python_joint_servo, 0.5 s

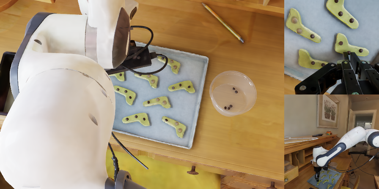R joints 15 50 -9 -82 9 132 -16, 716 93 30, 0 -1 -100, -34 94 -1, 6. Camera 323 -14 843, 36 3 -93, 8 -100 0
arm.servo_j([0.255, 0.877, -0.162, -1.425, 0.162, 2.299, -0.286])
arm.gripper.move(0.006)

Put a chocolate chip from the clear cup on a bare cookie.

arm.servo_j([0.248, 0.857, -0.159, -1.433, 0.167, 2.287, -0.296])
arm.gripper.move(0.021)
